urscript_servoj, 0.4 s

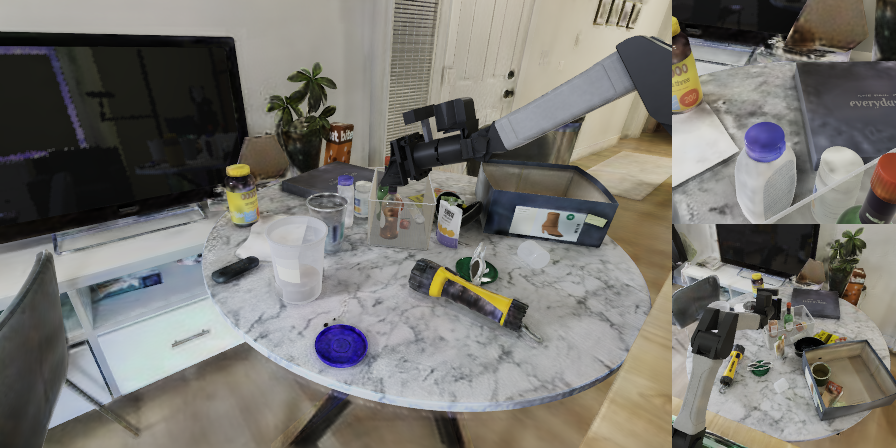R joints 0 139 101 17 -8 -4, 660 20 154, 93 14 -35, 15 -99 1, 55. Camera 161 615 433, 68 -57 -46, -64 -76 0
servoj([-0.0014, 2.4243, 1.7624, 0.3027, -0.1397, -0.0634])
rq_move(67)

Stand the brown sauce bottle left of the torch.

servoj([0.0012, 2.4268, 1.7598, 0.2784, -0.1329, -0.0522])
rq_move(62)
